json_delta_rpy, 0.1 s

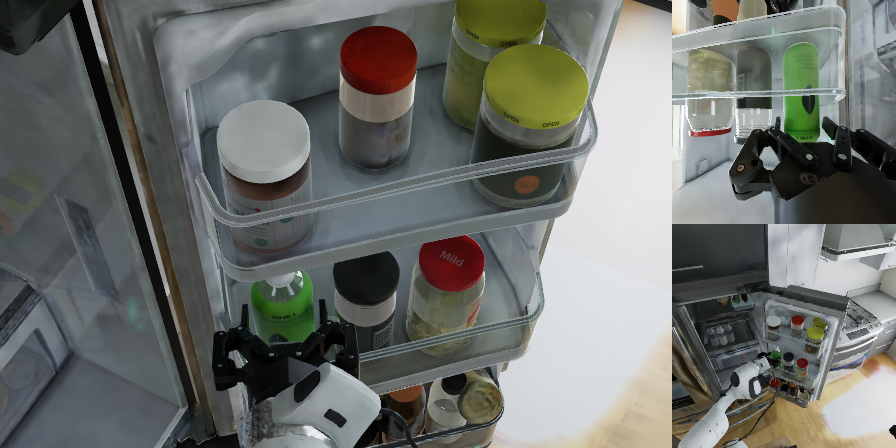R 441 -302 441, 55 -74 -38, 80 59 1, 75. Camera 128 88 1329, 30 -47 -83, -84 -54 0

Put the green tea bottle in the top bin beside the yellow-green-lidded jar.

{"arm": {"position": {"x": 1.7, "y": -2.1, "z": -1.0}}}
